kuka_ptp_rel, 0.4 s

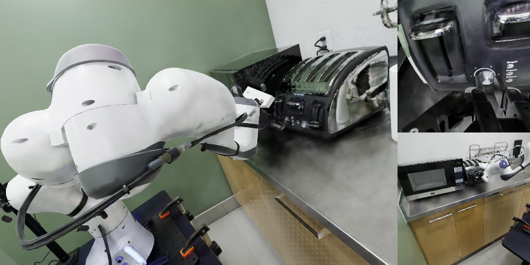R joints -78 67 69 -121 -154 144 -70, 695 -82 304, 85 -8 -52, -23 -95 -22, 20. Camera 129 -585 658, 36 87 -34, 79 -48 -38

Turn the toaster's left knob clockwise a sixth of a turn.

PTP_REL {A1 0.21, A2 -0.59, A3 0.02, A4 -0.36, A5 -0.12, A6 -1.02, A7 -0.08}
GRIP(34.3)
